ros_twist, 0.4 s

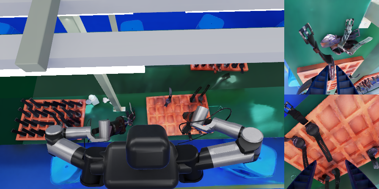R 268 -342 167, 16 -5 -99, 56 82 5, 56. L 258 110 123, 33 -36 -87, 94 20 27, 14. Camera 28 -13 1344, 35 0 -94, -2 -100 -1

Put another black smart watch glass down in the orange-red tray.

right_twist: {linear: {x: 0.020, y: 0.236, z: 0.107}, angular: {x: 0.83, y: 0.30, z: -0.03}}
right_gripper: {position: 0.056}
left_twist: {linear: {x: 0.019, y: -0.139, z: 0.094}, angular: {x: -0.86, y: 0.87, z: 1.31}}
left_gripper: {position: 0.000}
